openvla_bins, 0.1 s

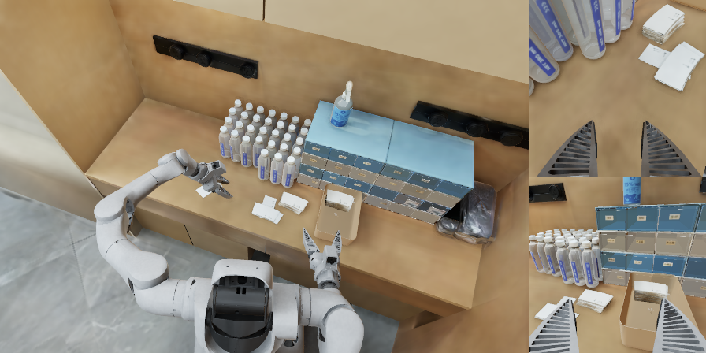R 214 212 1238, 4 -59 81, 100 8 1, 119. L -169 59 1502, 47 36 81, 26 82 -51, 66. Camera 1351, 3 -54 -84

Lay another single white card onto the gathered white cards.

128 128 128 128 128 128 253 118 125 130 128 124 120 145
